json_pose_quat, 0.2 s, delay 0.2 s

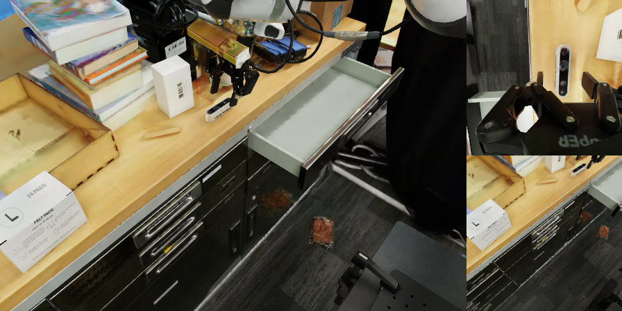R 662 -136 399, 8 25 -97, 100 0 8, 56. Camera 165 355 935, 47 -50 -73, -73 -69 0
{"arm": {"position": [0.662, -0.136, 0.399], "rotation": [0.059, -0.696, -0.706, -0.118], "gripper": 0.056}}

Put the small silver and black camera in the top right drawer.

{"arm": {"position": [0.669, -0.130, 0.362], "rotation": [0.051, -0.694, -0.708, -0.124], "gripper": 0.054}}
